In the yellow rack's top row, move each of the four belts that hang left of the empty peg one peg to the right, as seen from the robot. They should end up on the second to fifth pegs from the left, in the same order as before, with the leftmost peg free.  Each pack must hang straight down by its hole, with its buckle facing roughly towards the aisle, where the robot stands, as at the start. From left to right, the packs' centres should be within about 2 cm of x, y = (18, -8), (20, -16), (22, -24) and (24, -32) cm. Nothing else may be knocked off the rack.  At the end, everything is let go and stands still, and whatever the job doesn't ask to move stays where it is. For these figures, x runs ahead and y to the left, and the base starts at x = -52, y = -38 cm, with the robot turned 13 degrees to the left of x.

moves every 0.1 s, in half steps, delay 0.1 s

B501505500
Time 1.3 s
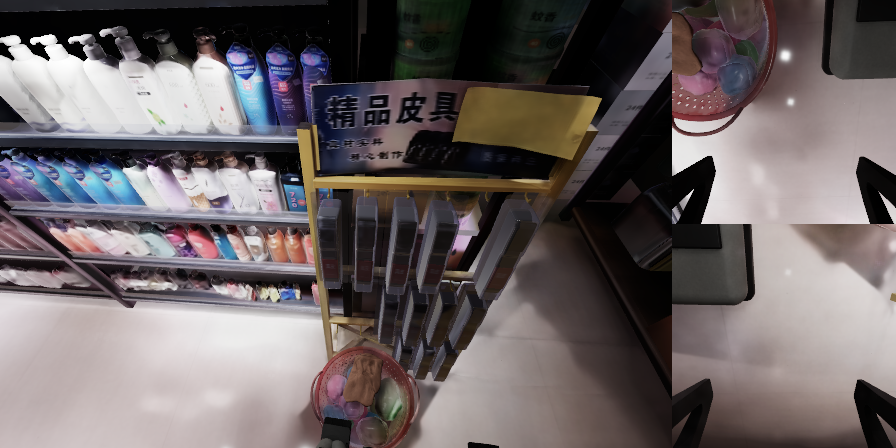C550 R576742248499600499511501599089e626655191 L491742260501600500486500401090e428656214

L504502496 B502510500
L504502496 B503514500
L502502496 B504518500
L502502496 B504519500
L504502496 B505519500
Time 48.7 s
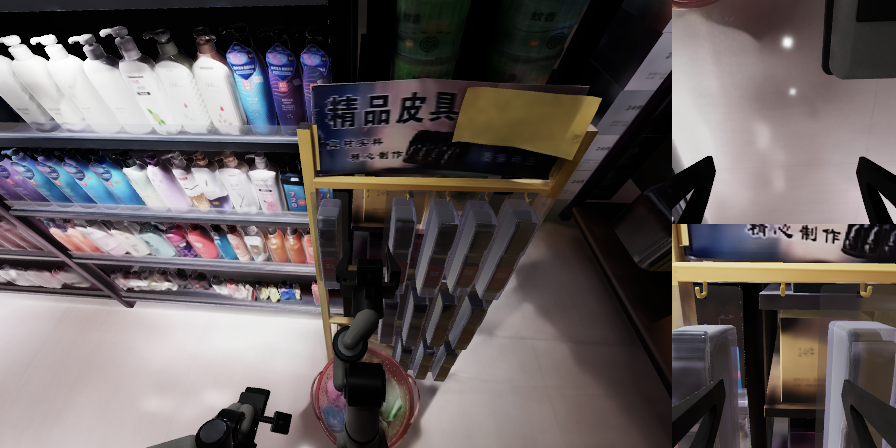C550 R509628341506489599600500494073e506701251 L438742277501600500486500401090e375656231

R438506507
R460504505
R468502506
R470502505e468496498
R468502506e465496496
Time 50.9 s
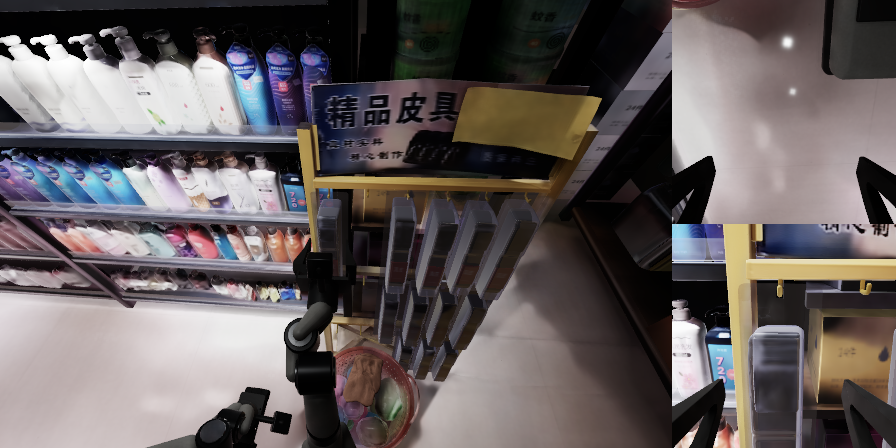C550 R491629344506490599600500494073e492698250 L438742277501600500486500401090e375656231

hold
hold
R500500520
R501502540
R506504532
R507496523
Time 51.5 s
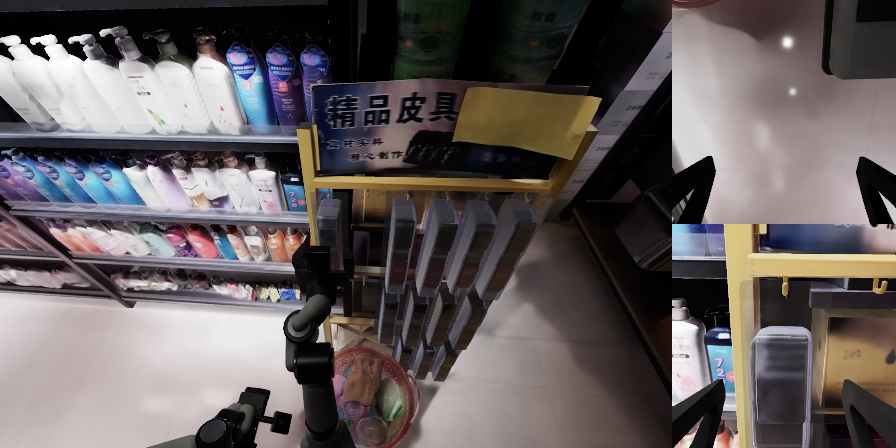C550 R490630349506490599600500494073e492697250 L438742277501600500486500401090e375656231

R503492526
R505496530
R503498524
R504494514
R503494512
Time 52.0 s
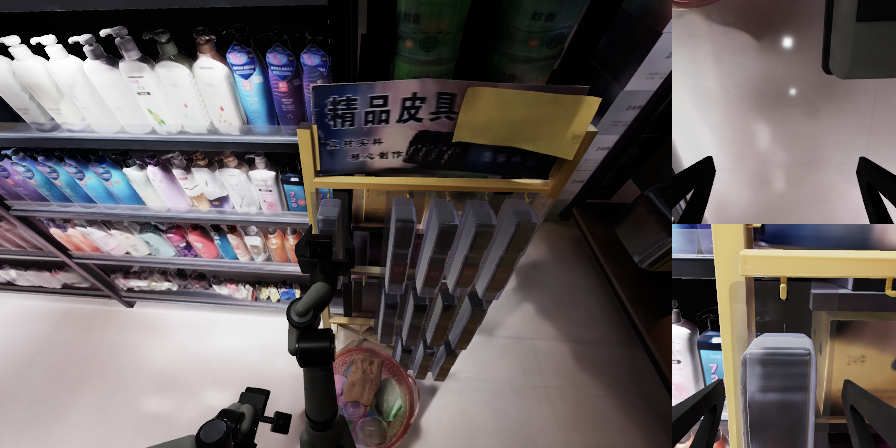C550 R491630355506490599600500493073e491694252 L438742277501600500486500401090e375656231

R505496511
R506500513
R503498512e513492507
R503496510e513490507
R509496507
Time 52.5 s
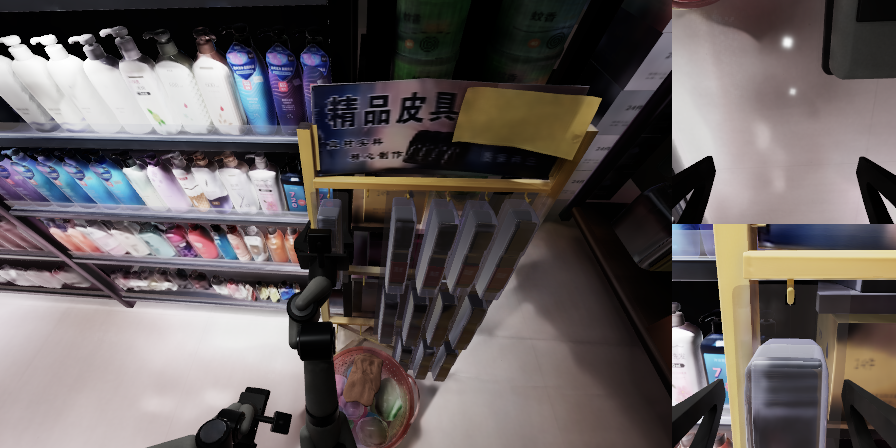C550 R489629357505490599600501495073e491693252 L438742277501600500486500401090e375656231

R513502509
R513502507498504500491
R510500503500504500491
R508500501500502500482
R508500501500502500482
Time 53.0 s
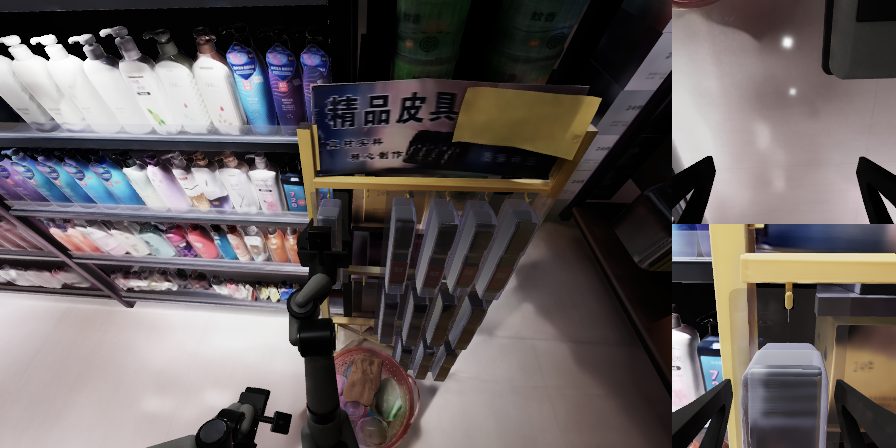C550 R490629359506490599600500494061e492692253 L438742277501600500486500401090e375656231

R506502501500502500482
R506500501500502500482
R506500501500502500491
R504500500500500500491
R504500500500500500491
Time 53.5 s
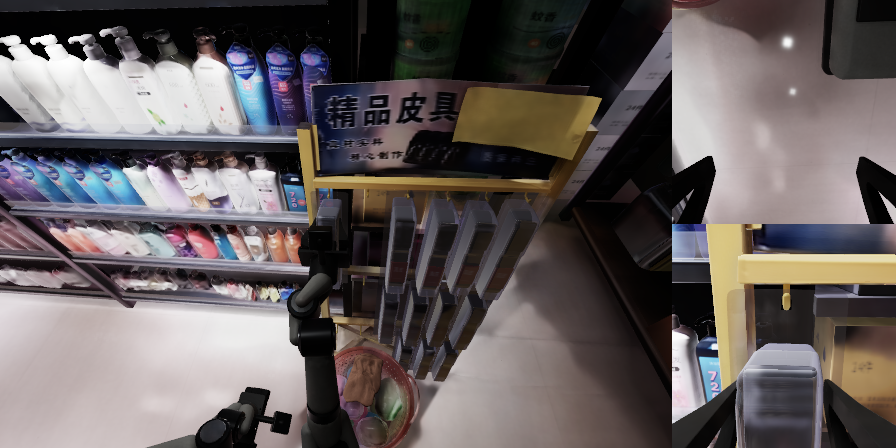C550 R490629359506490599600500494049e492692253 L438742277501600500486500401090e375656231

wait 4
R500498496
R499494492
R499482492
R495470495
R496466496
R491470495
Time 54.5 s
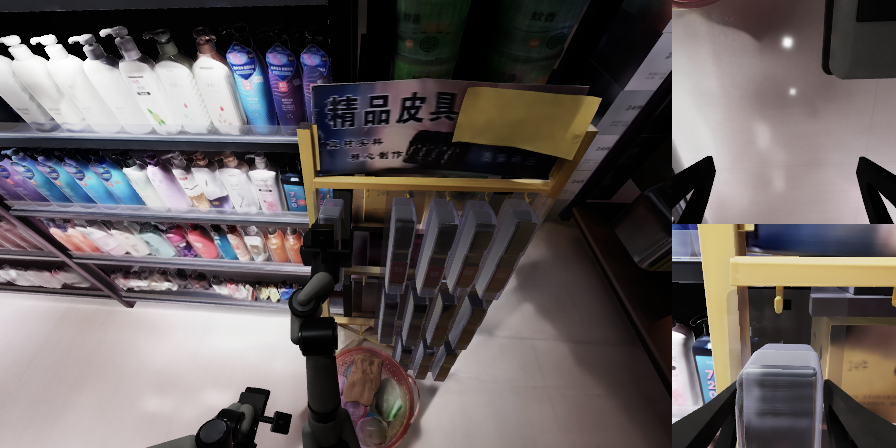C550 R492628358507492599600500493049e492690254 L438742277501600500486500401090e375656231

R491474491
R490478487
R491478479
R490474469
R500478464502500502490
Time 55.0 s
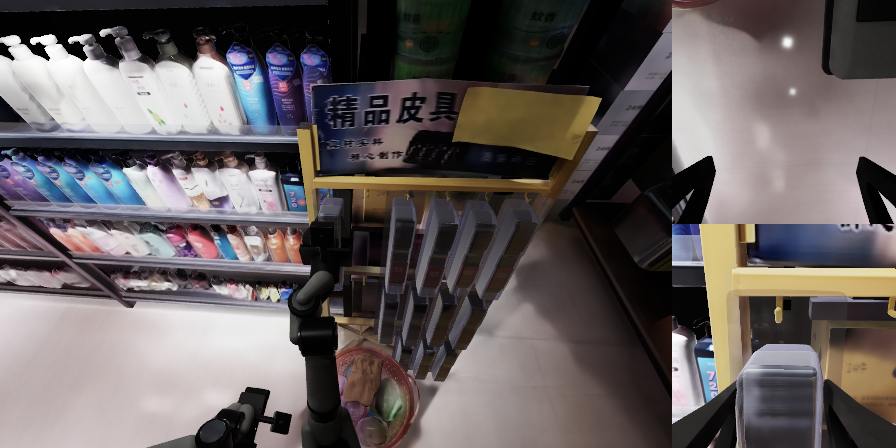C550 R492626357506493600600500494049e493689254 L438742277501600500486500401090e375656231

R510480461
R534488466500500500490e527510503
R548500476498500498490e537510504
R535500488
R527490491
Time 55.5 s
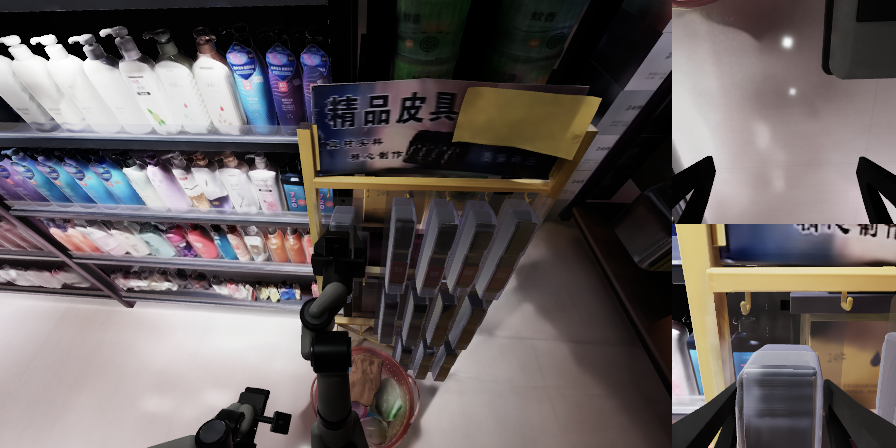C550 R500626351508495600600501492049e497691254 L438742277501600500486500401090e375656231

R521486494502496500490
R530486495
R526490495
R510488497
R508486497
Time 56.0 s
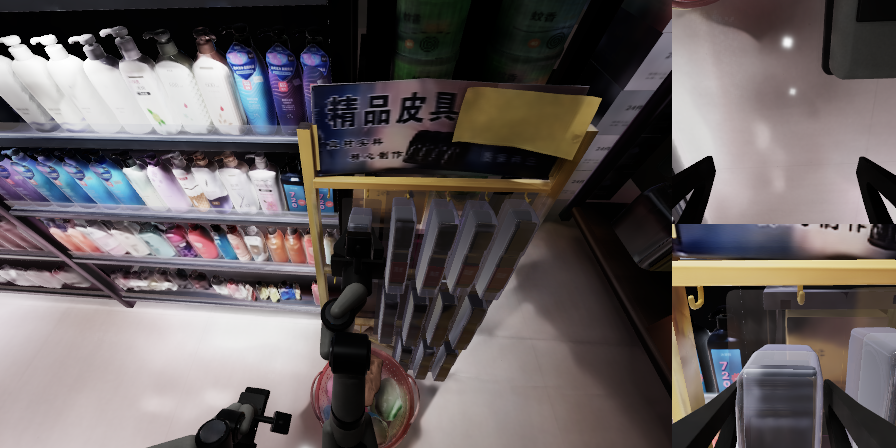C550 R508627351508496600600501492049e501692255 L438742277501600500486500401090e375656231

R506486499
R502486498
R500484498
R498486498
R498484500
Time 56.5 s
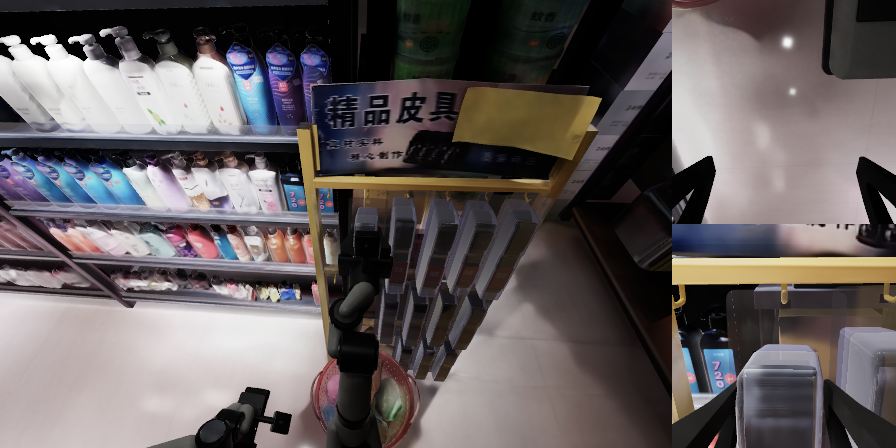C550 R511627351508497600600501492049e502692255 L438742277501600500486500401090e375656231

R494486505
R493486505
R490490503
R490488499
R490486497
